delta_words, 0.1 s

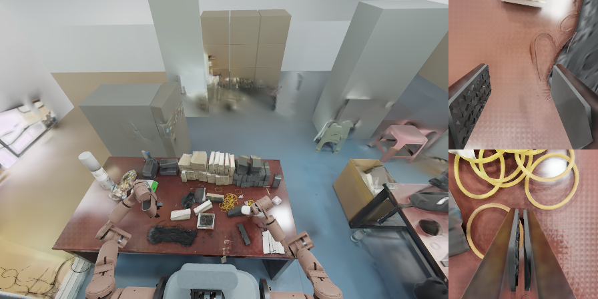R 172 1233 583, 7 92 38, 98 0 -20, 2. L -461 1145 552, 5 100 2, 23 0 -97, 47. Camera 1249, -1 71 70, 100 2 0

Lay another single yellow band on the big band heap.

R right 10 up 1 near 1 tipaway 0 close 2 L right 0 open 1
